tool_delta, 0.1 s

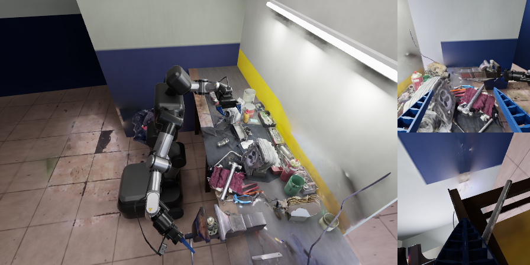R -29 1062 280, 76 26 -60, -6 94 32, 0. L 202 748 942, 17 0 -99, -99 1 -17, 100. Camera 1060, 0 70 72, 100 0 0

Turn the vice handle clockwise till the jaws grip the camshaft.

R499521499499499502500 L500500500500500500501
